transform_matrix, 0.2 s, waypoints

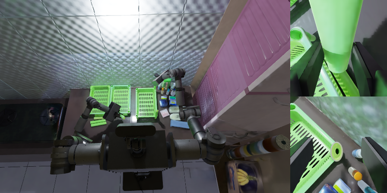R 644 -156 233, 39 31 -87, 67 -74 4, 42. L 375 162 100, 1 -50 -86, -81 51 -31, 23. Camera -132 -33 1419, 46 -2 -89, -4 -100 0
right matrix: 0.627 0.674 0.390 0.644 0.598 -0.738 0.314 -0.156 0.500 0.036 -0.865 0.233; gripper: 0.042
left matrix: -0.590 -0.807 0.013 0.375 -0.702 0.505 -0.502 0.162 0.399 -0.305 -0.865 0.100; gripper: 0.023

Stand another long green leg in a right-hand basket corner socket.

right matrix: 0.627 0.675 0.390 0.644 0.598 -0.737 0.314 -0.156 0.500 0.036 -0.865 0.233
left matrix: -0.538 -0.843 0.010 0.370 -0.705 0.443 -0.553 0.146 0.462 -0.305 -0.833 0.104; gripper: 0.020
